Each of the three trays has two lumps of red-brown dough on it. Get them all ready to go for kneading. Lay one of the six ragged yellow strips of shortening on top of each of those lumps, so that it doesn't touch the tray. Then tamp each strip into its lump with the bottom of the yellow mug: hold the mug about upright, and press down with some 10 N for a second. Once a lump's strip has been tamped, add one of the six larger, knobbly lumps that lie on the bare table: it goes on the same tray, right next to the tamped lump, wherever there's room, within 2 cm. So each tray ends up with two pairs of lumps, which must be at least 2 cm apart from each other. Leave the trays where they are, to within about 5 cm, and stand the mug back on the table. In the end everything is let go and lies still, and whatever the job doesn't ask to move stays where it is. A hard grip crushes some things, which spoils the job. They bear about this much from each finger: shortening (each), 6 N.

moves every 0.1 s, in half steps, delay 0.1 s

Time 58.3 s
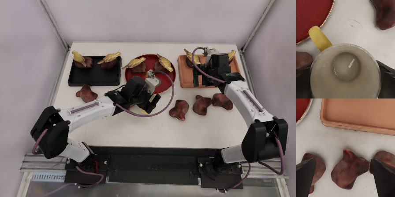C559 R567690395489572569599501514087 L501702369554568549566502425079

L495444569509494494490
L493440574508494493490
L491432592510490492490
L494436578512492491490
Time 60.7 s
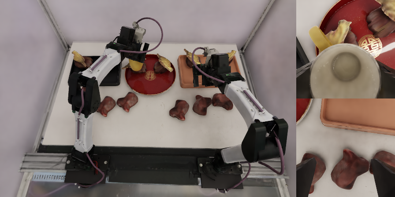C559 R567690395489572569599501514087 L486694432533569564588502453079

L480448547511488496490
L483446537511490496490
L484450530511490496490
L486452529511490496490
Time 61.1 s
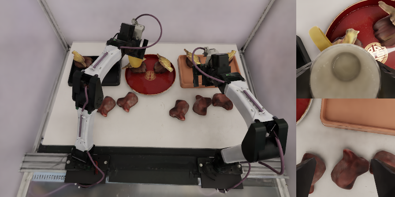C559 R567690395489572569599501514087 L485694437530570565590503456079

L487452531513490495490
L486454534513490495490
L484452535513490495490
L485448532515492494490
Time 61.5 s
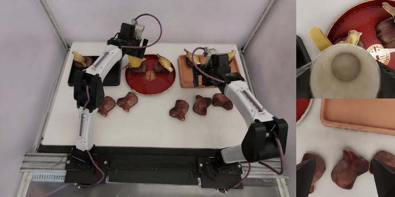C559 R567690395489572569599501514087 L485696439529570565590503457079

L485448527515492494490
L488448520513494495490
L488446520513494495490
L488446520513494495490
L488446520513494495490
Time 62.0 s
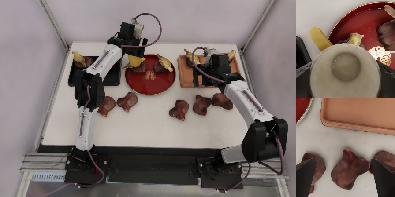C559 R567690395489572569599501514087 L484696441529570566591502458079

L490450519513494495490
L494462513509496496490
L500474506507498497490
L505480502506500498490
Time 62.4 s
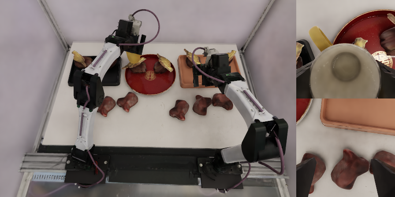C559 R567690395489572569599501514087 L482692443527567569592503461079

L504484500
L504486500
L504486500
L504486500
L504486499
L504488499
